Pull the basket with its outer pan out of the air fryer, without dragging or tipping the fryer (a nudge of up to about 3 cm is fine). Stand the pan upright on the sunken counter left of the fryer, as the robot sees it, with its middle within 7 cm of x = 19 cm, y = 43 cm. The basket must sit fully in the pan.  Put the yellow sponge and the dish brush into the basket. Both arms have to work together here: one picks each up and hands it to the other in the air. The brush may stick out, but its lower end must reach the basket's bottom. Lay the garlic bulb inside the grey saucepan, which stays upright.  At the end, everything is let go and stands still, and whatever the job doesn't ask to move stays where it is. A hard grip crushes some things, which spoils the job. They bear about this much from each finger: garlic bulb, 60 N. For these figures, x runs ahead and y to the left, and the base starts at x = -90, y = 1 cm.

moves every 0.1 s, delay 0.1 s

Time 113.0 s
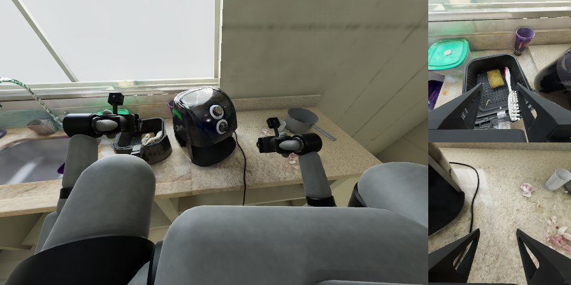C546 R562617365488571569598500517068e580605260 L413591372495557582600500506065e431590259

B517492500
B517492500
B517491500
B517491500
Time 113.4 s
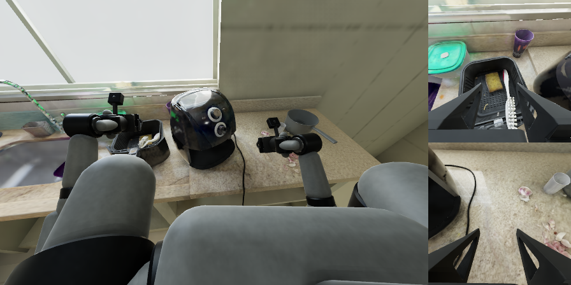C546 R562617365488571569598500517068e580605260 L413591372495557582600500506065e432590259

B517491500
B518492500
B518492500
B518492500
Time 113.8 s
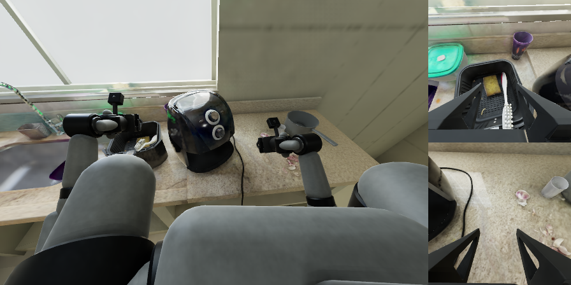C546 R562617365488571569598500517068e580605260 L413591372495557582600500506065e432590259

B517492500
B517491500
B517491500
B517491500
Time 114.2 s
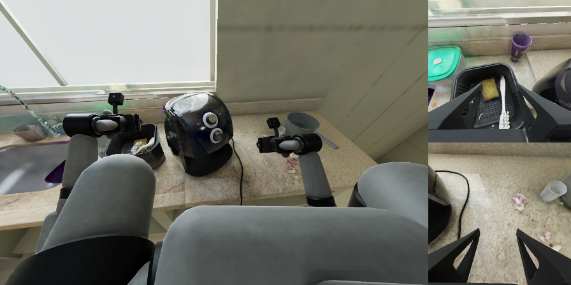C546 R562617365488571569598500517068e580605260 L413591372495557582600500506065e431590259

B517492500
B517492500
B517492500
B517492500
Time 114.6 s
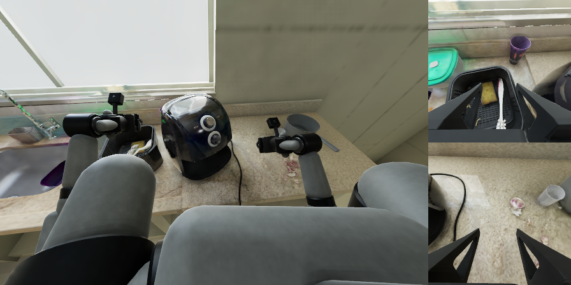C546 R562617365488571569598500517068e580605260 L413591372495557582600500506065e432590259

B517491500
B517491500
B517491500
B517492500
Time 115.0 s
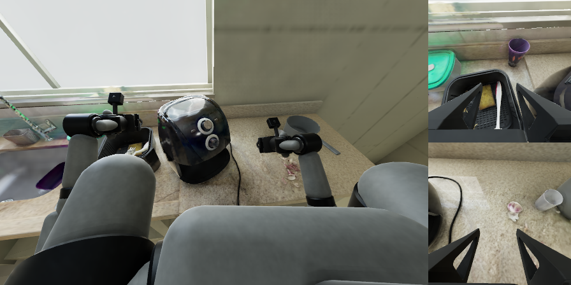C546 R562617365488571569598500517068e580605260 L413591372495557582600500506065e431590259

B517492500
B517492500
B517492500
B517492500
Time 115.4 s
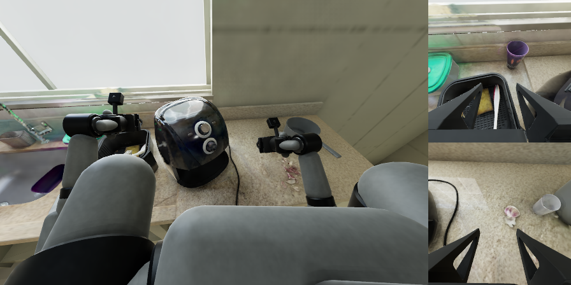C546 R562617365488571569598500517068e580605260 L413591372495557582600500506065e431590259

B517492500
B517491500
B517491500
B513493500
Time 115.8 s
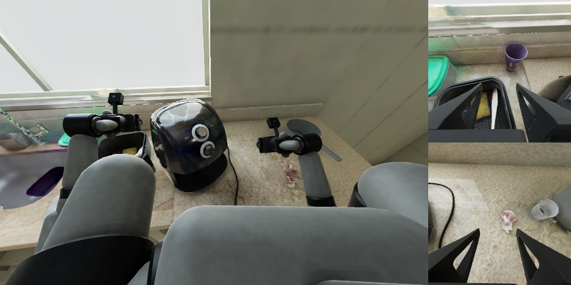C546 R562617365488571569598500517068e580605259 L413591372495557582600500506065e431590259

B509496500
B504498500
hold
hold
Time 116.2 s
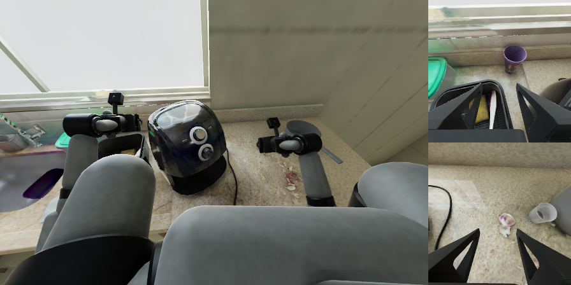C546 R562617365488571569598500517068e579604262 L413591372495557582600500506065e431590259

hold
R505505510495505499495
R510512520490509498495
R509511524490509499500
R506509522492508499500
R503506512495505499500
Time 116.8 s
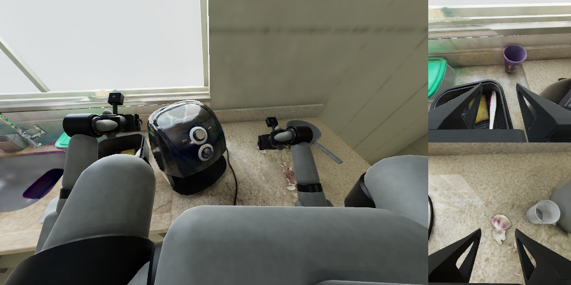C546 R566624372497581559600499506063e574603270 L413591372495557582600500506065e431590259

R500508506
R501512504e492502498
R501515503e492503497
R497509501
